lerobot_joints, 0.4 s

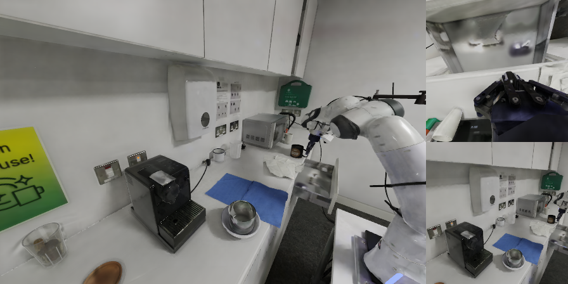R joints -18 38 -47 -93 40 119 -73, 405 -568 53, 14 -1 -99, 7 100 0, 19. Camera 287 705 545, 61 -71 -36, -76 -65 0
{"j1.pos": -18.5, "j2.pos": 38.1, "j3.pos": -47.3, "j4.pos": -92.7, "j5.pos": 39.6, "j6.pos": 118.6, "j7.pos": -73.3, "grip.pos": 21}

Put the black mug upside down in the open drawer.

{"j1.pos": -15.0, "j2.pos": 33.4, "j3.pos": -55.5, "j4.pos": -100.7, "j5.pos": 38.9, "j6.pos": 120.4, "j7.pos": -60.4, "grip.pos": 0}
